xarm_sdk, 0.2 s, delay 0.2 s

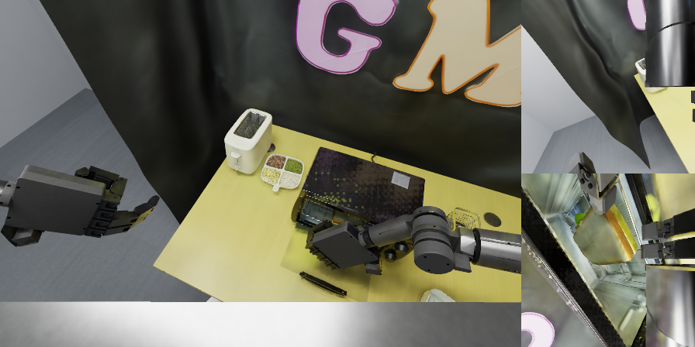R 355 -272 107, 85 -39 -37, -32 -92 23, 62, tips -106 -39 150, -134 -102 148, -113 -123 147, -51 -80 41, -34 -101 42. L 354 402 364, 90 29 -33, 29 -96 -4, 163, tips -105 6 160, -199 182 118, -177 207 118, -47 84 40, -29 104 40. Base. Camera 36 0 850, 59 0 -81, 0 -100 0
right.set_servo_cartesian([355.5, -271.6, 106.9, 148.3, -64.4, 9.9])
right.set_gripper_position(324)
right.move_thumb(-106.3, -39.1, 150.5)
right.move_index(-133.6, -102.3, 147.9)
right.move_middle(-113.1, -123.4, 147.0)
right.move_ring(-51.5, -79.9, 41.1)
right.move_little(-34.3, -101.0, 42.4)
left.set_servo_cartesian([354.4, 401.7, 363.8, -173.4, -70.8, 10.7])
left.set_gripper_position(825)
left.move_thumb(-105.1, 6.2, 160.1)
left.move_index(-199.1, 182.1, 118.1)
left.move_middle(-177.4, 207.2, 118.4)
left.move_ring(-47.0, 83.9, 40.1)
left.move_little(-28.7, 103.7, 40.4)
base.move(0.0, 0.0, 0.0)

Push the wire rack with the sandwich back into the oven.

right.set_servo_cartesian([348.4, -268.4, 110.3, 148.4, -64.6, 9.9])
right.set_gripper_position(313)
right.move_thumb(-106.1, -38.5, 150.8)
right.move_index(-133.5, -102.1, 147.9)
right.move_middle(-112.9, -123.1, 146.4)
right.move_ring(-51.7, -80.1, 40.7)
right.move_little(-34.6, -101.2, 41.5)
left.set_servo_cartesian([354.4, 401.9, 363.9, -173.5, -70.9, 10.7])
left.set_gripper_position(821)
left.move_thumb(-105.0, 5.9, 160.2)
left.move_little(-28.9, 103.8, 39.9)
